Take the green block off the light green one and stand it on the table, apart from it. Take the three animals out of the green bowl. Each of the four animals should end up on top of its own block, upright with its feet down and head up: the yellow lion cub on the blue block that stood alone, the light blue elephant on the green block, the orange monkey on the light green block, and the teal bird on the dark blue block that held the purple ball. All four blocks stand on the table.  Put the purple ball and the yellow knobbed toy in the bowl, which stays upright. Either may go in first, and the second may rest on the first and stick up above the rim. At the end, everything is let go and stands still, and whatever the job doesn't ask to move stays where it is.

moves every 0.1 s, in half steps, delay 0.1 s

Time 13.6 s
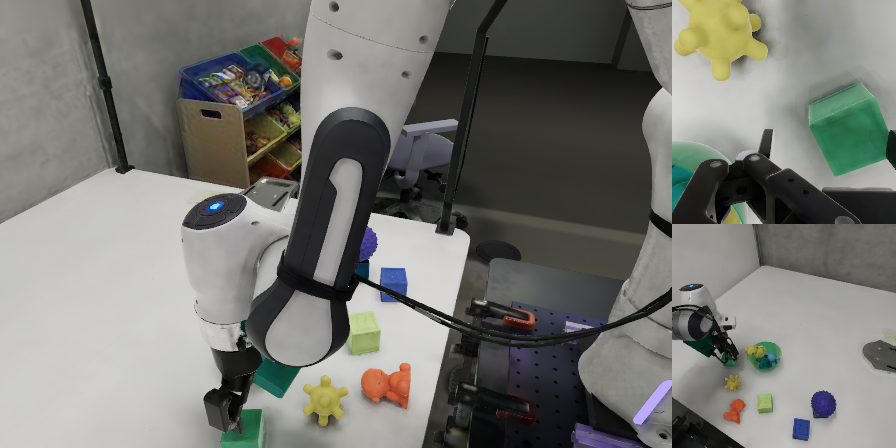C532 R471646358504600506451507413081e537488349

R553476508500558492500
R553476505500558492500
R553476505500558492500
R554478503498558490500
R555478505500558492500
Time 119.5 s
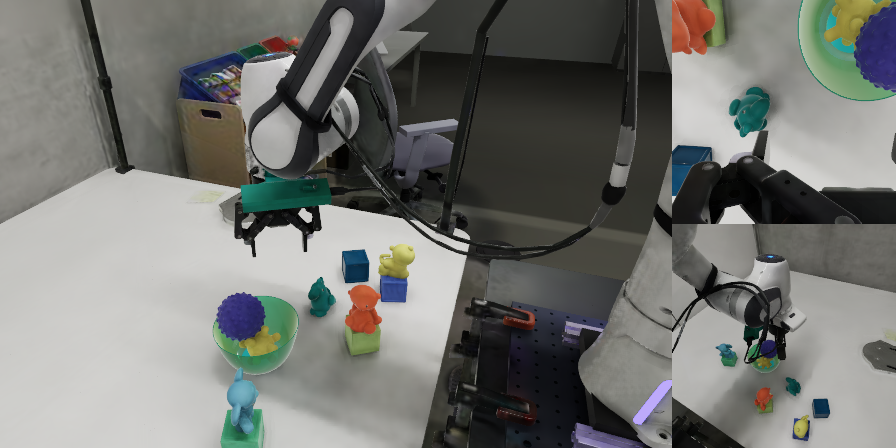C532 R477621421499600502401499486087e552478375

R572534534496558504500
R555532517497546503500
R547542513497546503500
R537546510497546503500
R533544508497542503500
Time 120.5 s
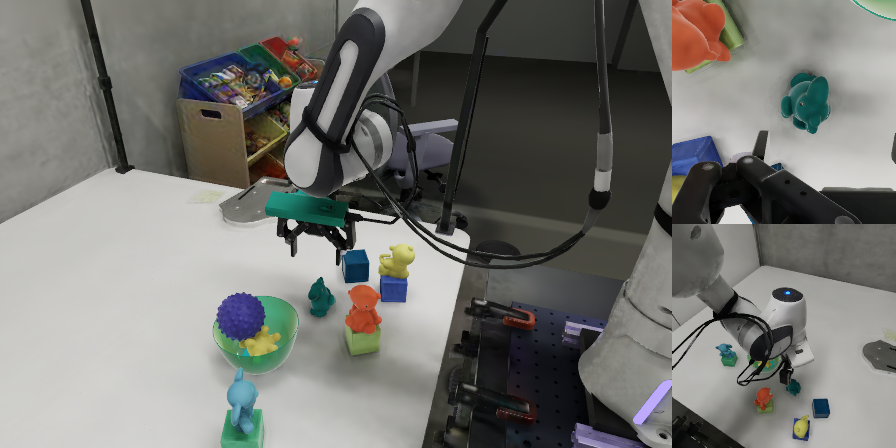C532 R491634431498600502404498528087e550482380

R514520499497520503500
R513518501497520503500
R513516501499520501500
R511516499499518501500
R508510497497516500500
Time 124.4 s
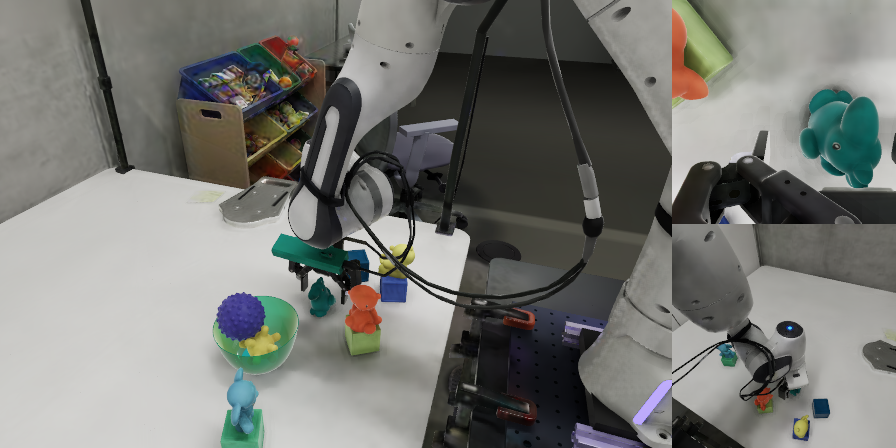C532 R494656431498600500409498541087e541497387

R491520513502496504500
R491518513502496504500
R492518512
R492518512
R493516510503498503460
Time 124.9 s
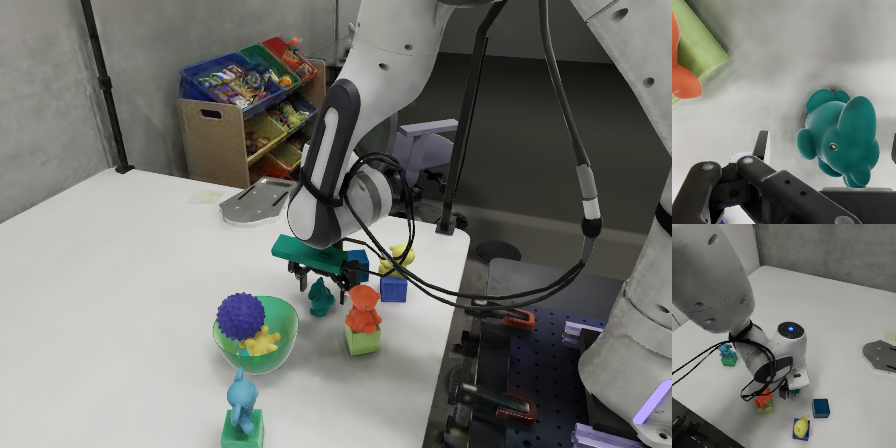C532 R493657432498600500409498540087e541498388

R496512507503498503460
R496506504501498501460
R497500500500500500460
R497496500500500500460
R500496500500500500460
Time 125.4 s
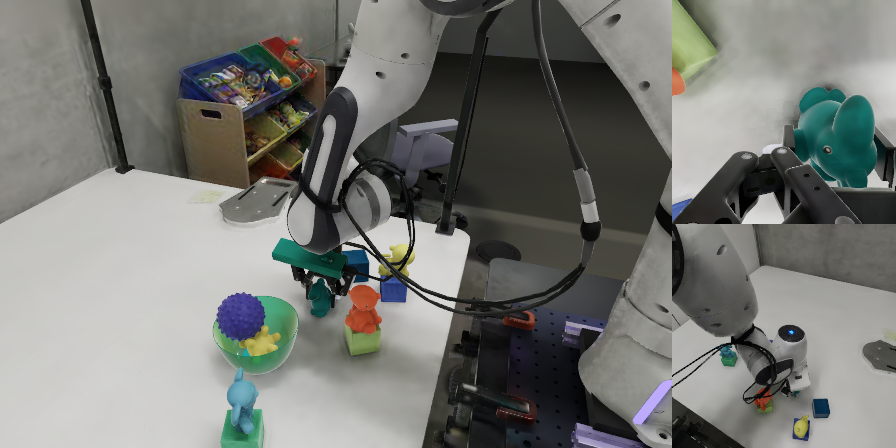C532 R493659433497600501408496539051e540500389

R501496499500500500460
R501496499500500500460
R501486499500500500460
R501478499
R504446504
R509416508
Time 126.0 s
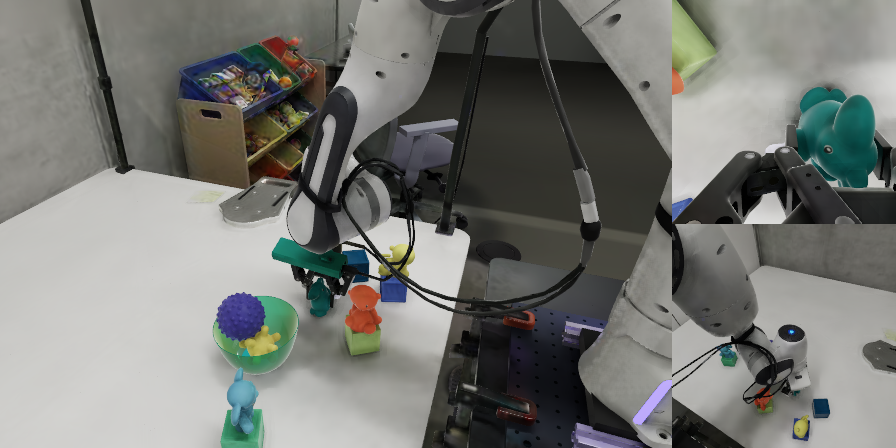C532 R492659433496600501408496539051e541499389

R522384523499494499490
R541362532498488496490
R561358545498484496490
R576366553498480496490
R585406558498478493490
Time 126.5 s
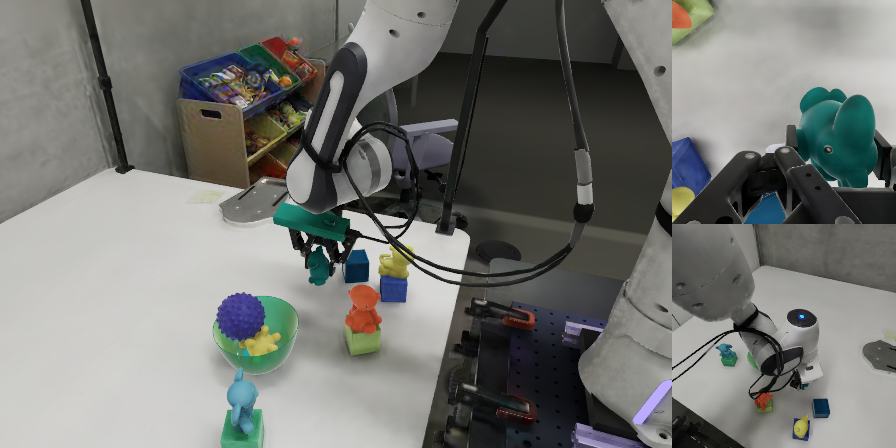C532 R493640443494600503406493534051e548490388

R588446558498478493490
R580476552498480493490
R561492531498484493490
R548502522498486493490
R535506515498486493490
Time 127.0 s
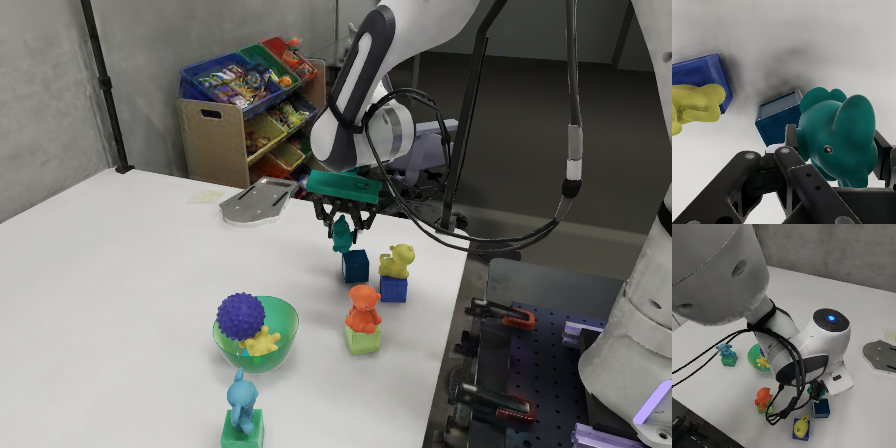C532 R505634455494600503403493524051e556485391

R529510516498486496490
R526510516498488496490
R522510517498490496490
R519508518500492494490
R515506516500492494490
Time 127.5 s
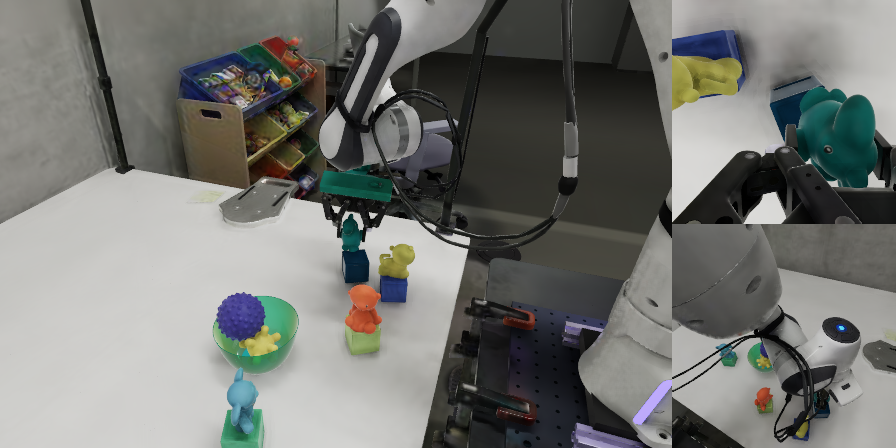C532 R509636459494600502402494519051e557486394

R515506513500492494490
R515506513498492496490
R516506512498494496490
R513504506498494496490
R510500504
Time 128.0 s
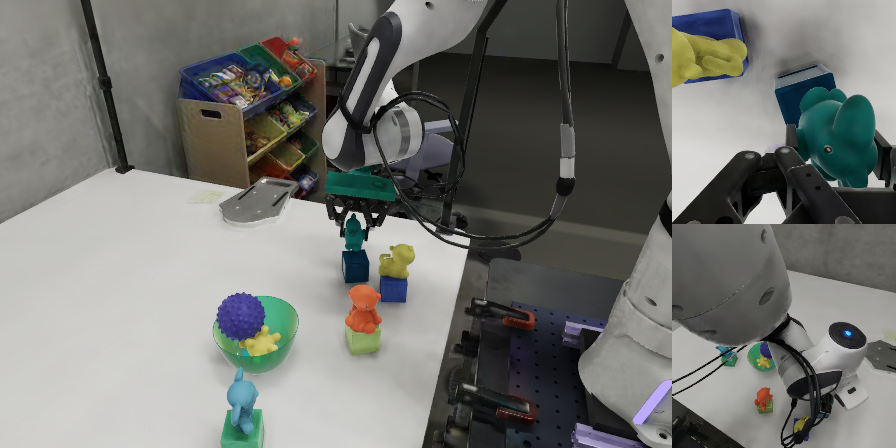C532 R510637461494600502401494516051e557487396

R507498498
R506496497
R507498495
R508498497
R508498497
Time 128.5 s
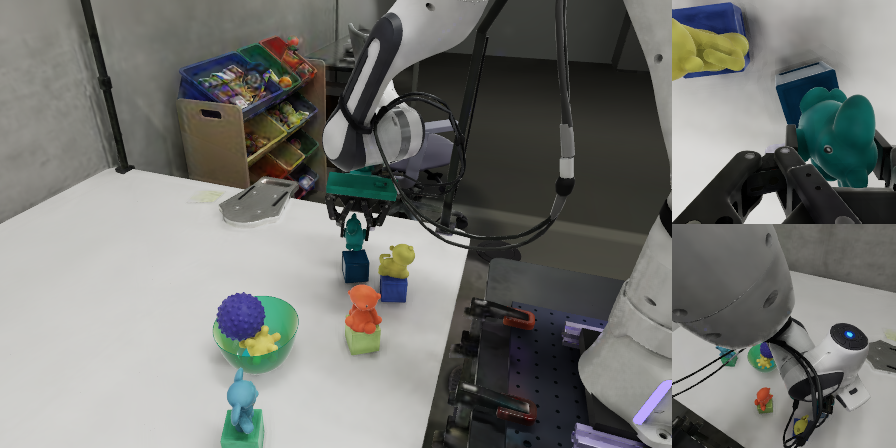C532 R510638462495600502401494514051e558487397

R506496497
R504496498
R501496499
R501496499
R501496499
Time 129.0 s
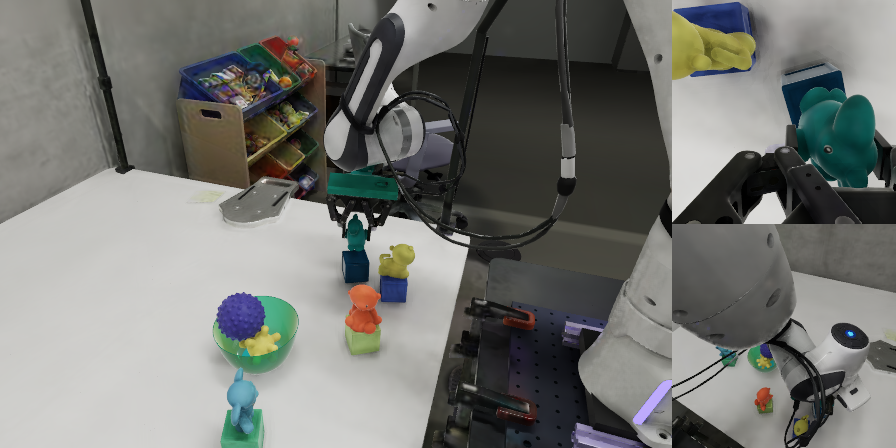C532 R511638461496600501401496514051e558487397

R501496499
R501496499
R501496499
R501496499
hold
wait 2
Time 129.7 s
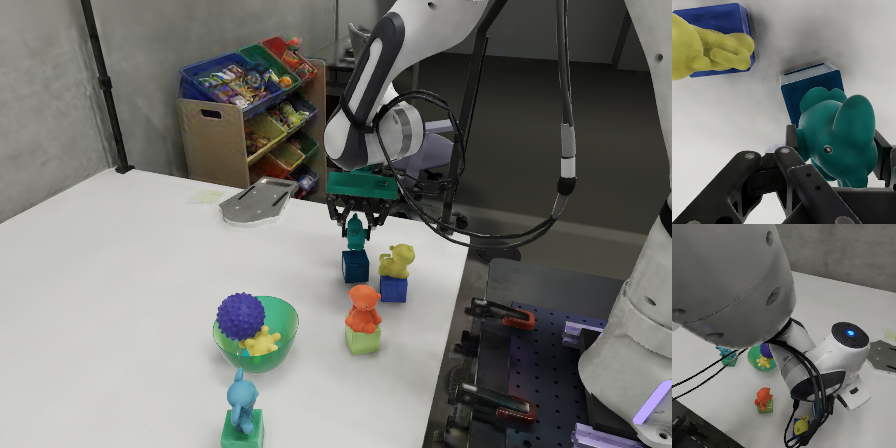C532 R511637461496600501401496514051e558487397

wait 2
R501518499503500500490
R501536499
R501544499
R497550503
R495544506506500503490
R490532508506500503490
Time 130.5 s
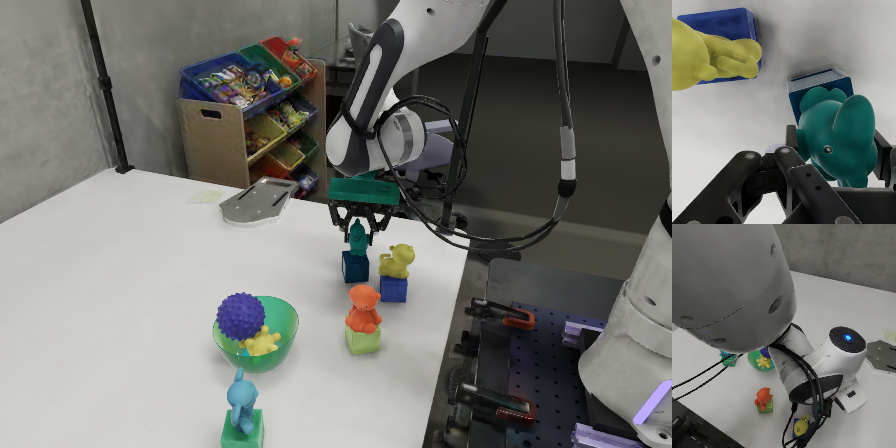C532 R513641460497600501401497514051e557488397

R488522508504500504490
R486516509504500504490
R486514509504500504490
R486514509
R489514506
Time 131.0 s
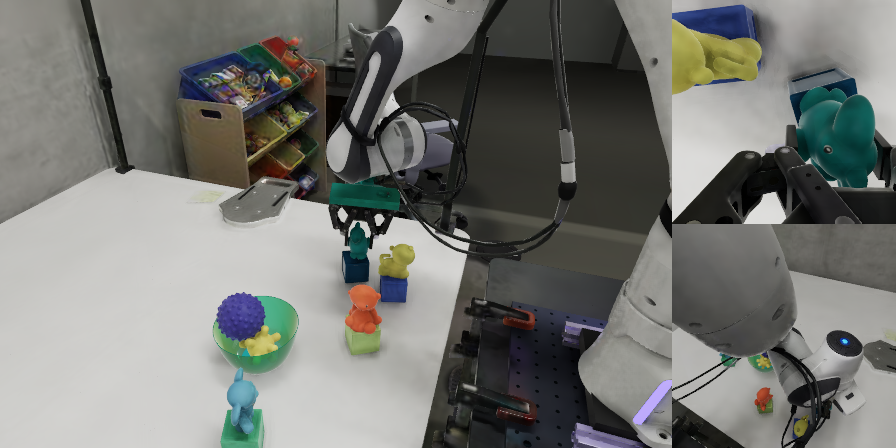C532 R512643461497600502401496514051e556490398

R492512506
R493512505
R496512504
R497510503
R499508501
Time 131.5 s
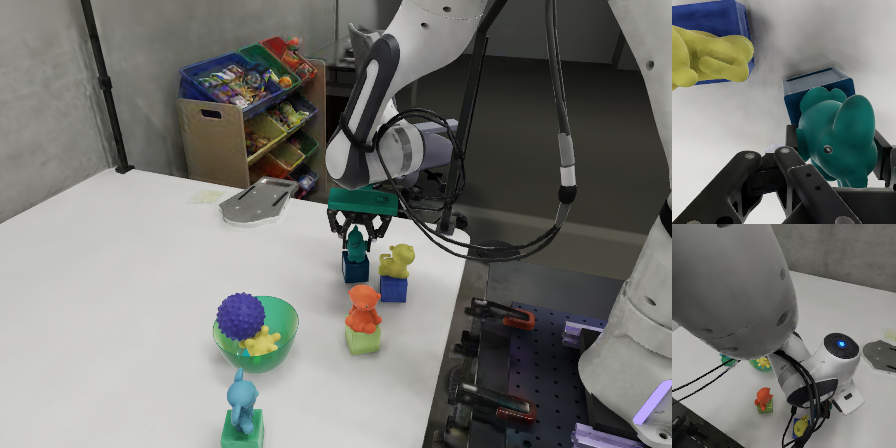C532 R511645461496600504401496513051e555492399

R499504501499502501537
R499502501499502501537
R499500501499502501537
R499500501499500501529
R500498500499500501520
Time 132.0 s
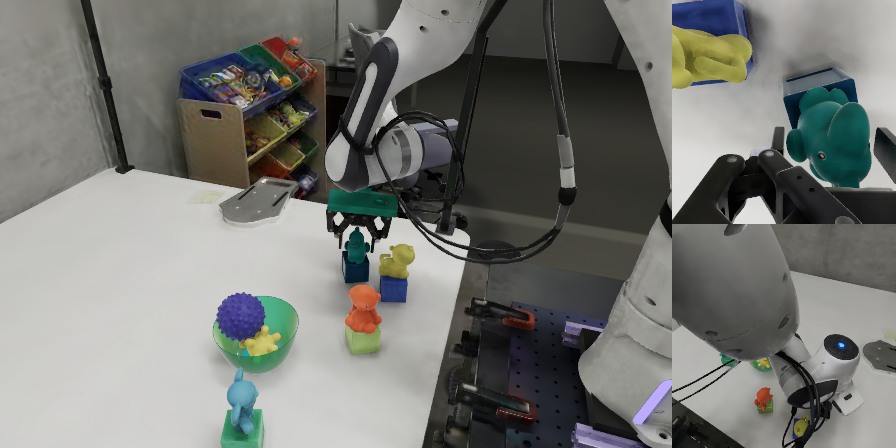C532 R511646461496600504401496514077e555493399

R500498500499500501510
R501488499
R501478499
R503448497
R505418494
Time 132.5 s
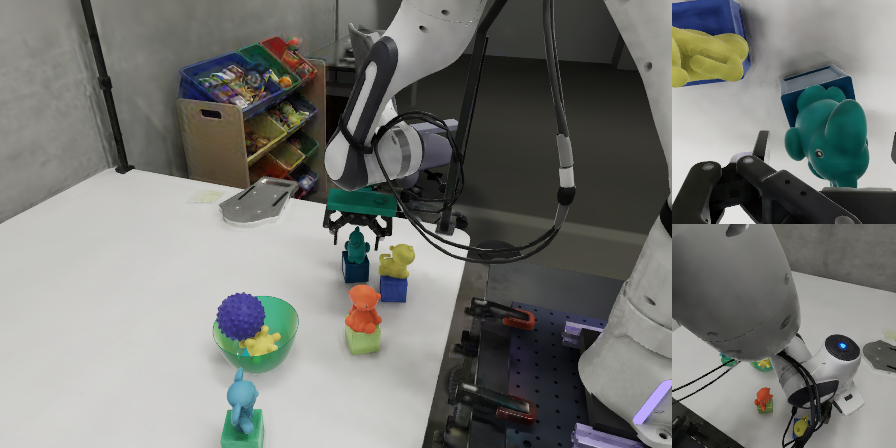C532 R511645462495600504401495515087e556492399

R509386490
R518366484
R523348478
R524342473497496494500
R524382471497496494500
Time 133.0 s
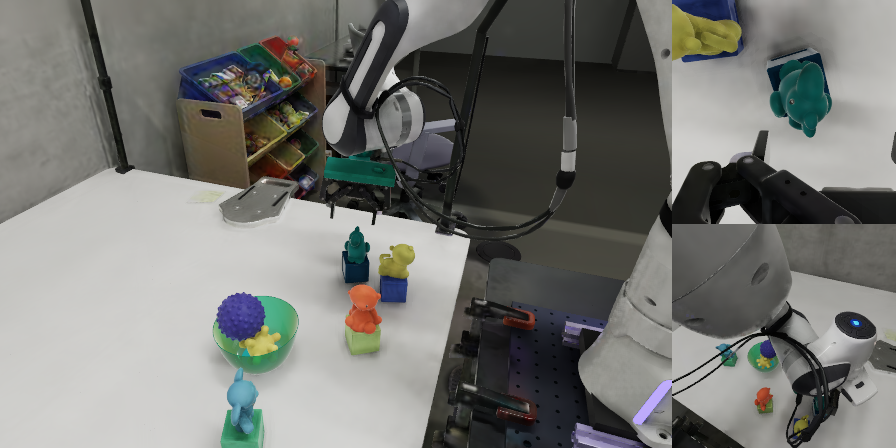C532 R509628464493600504401492515087e560483394

R527424470498496493500
R528466472498498493500
R530492476500498492500
R526498480500498492500
R523496483501498493500
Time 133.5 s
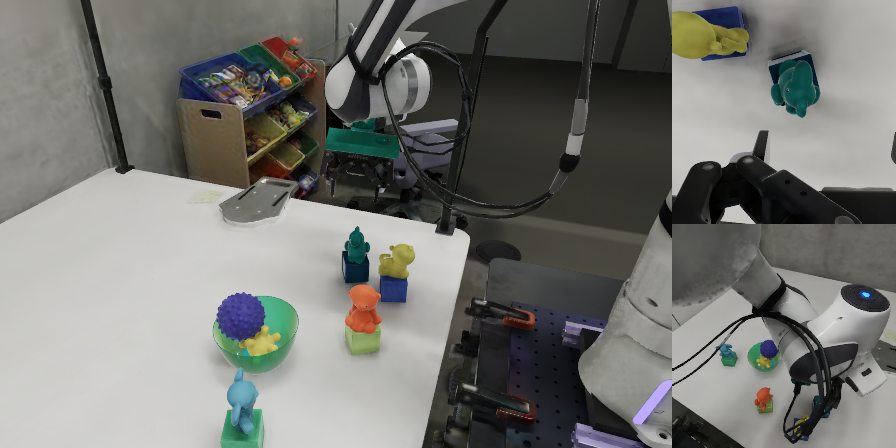C532 R510617462493600503401493514087e565475387

R516492488
R509488490
R505488494
R503492497
hold
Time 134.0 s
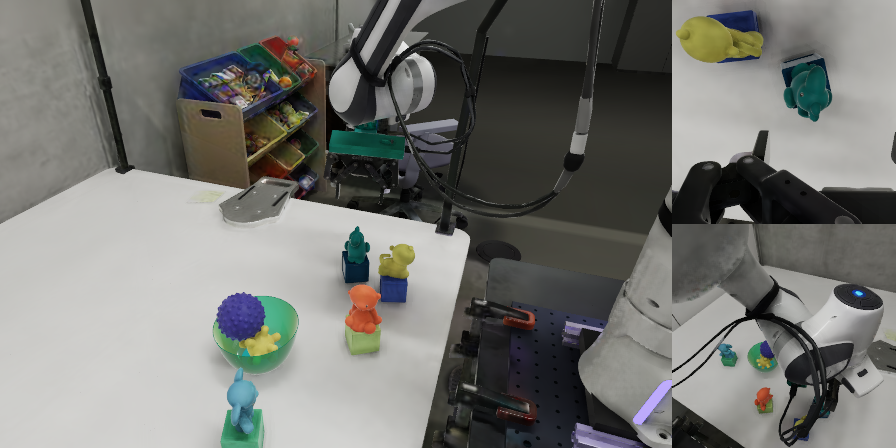C532 R512615460495600504401495514087e566474386

hold
R499504501
R499504501
R497504503
R497504503
R497504503
R497504503
R497504503
R497504503
R497504503
R497504503
R497502503
R496502504
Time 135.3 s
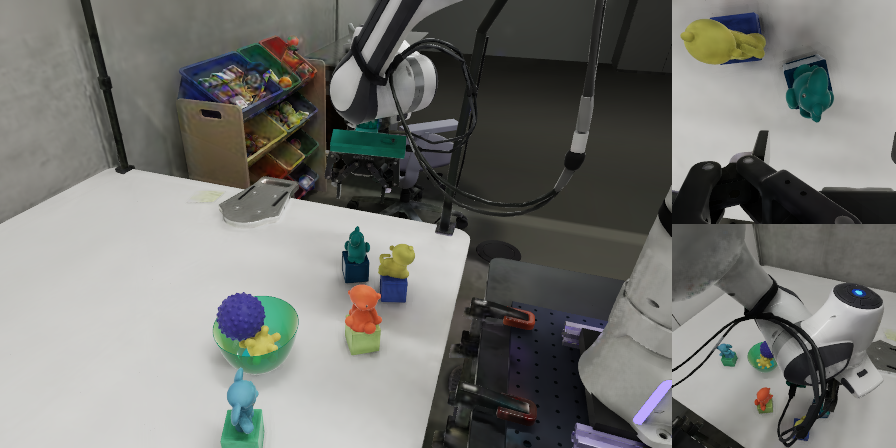C532 R512616460496600503401495514087e566474386

R496500504
R497500503
hold
hold
hold
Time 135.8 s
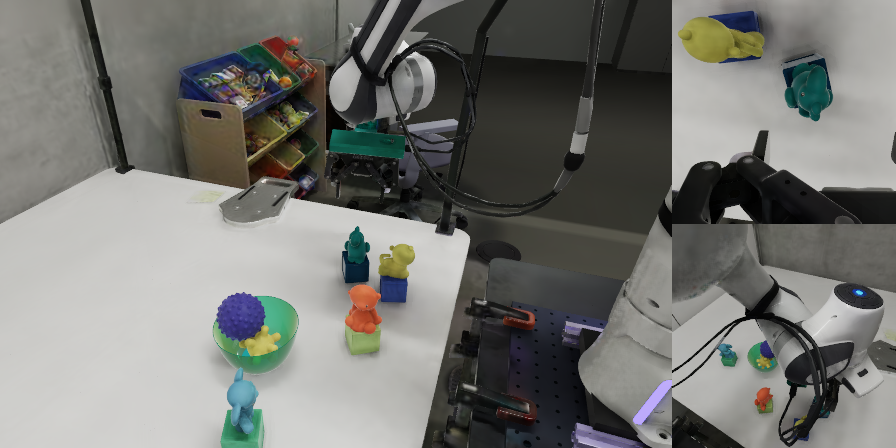C532 R512616461495600503401495514087e566474386

hold
hold
hold
hold
hold
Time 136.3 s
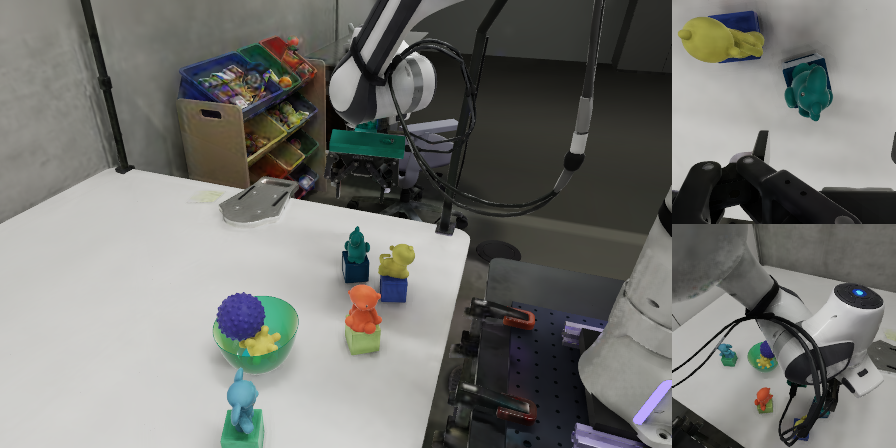C532 R512616461495600503401495514087e566474386

done
